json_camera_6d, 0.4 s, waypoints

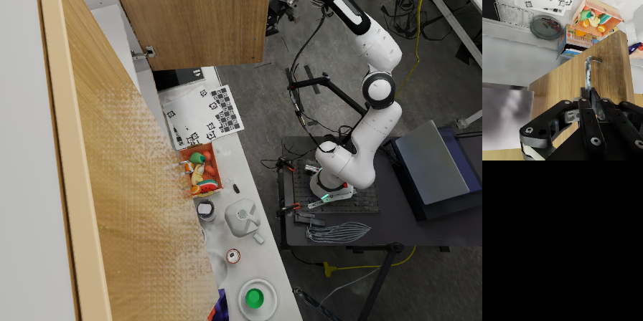R 46 -476 1106, -65 67 35, 63 74 -25, 10. Camera 1474, 0 -33 -94
{"arm": {"position": [0.046, -0.476, 1.106], "rotation": [0.427, -0.054, 0.903, 0.628, 0.737, -0.252], "gripper": 0.010}}

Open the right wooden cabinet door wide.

{"arm": {"position": [0.042, -0.477, 1.110], "rotation": [0.448, -0.054, 0.892, 0.622, 0.736, -0.268], "gripper": 0.024}}
